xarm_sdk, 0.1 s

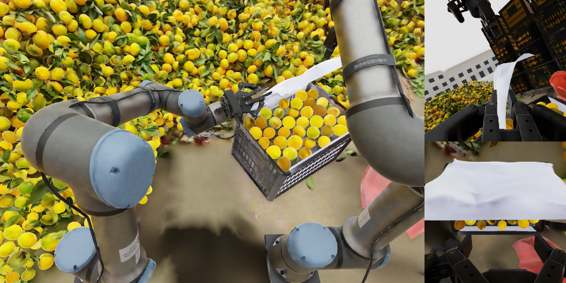R 531 -452 632, -1 0 -100, 51 -86 0, 87. L 488 -244 507, 37 -91 19, -79 -42 -45, 18. Camera -154 -26 1125, 57 -3 -82, -2 -100 2
right.set_servo_cartesian([531.2, -452.0, 632.2, -179.7, 0.7, 31.0])
right.set_gripper_position(847)
left.set_servo_cartesian([488.2, -244.5, 507.5, -67.5, -60.7, -177.4])
left.set_gripper_position(173)

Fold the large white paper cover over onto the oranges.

right.set_servo_cartesian([531.1, -451.9, 632.3, -179.7, 0.7, 31.0])
right.set_gripper_position(848)
left.set_servo_cartesian([476.2, -252.9, 503.2, -72.9, -57.6, -172.8])
left.set_gripper_position(175)
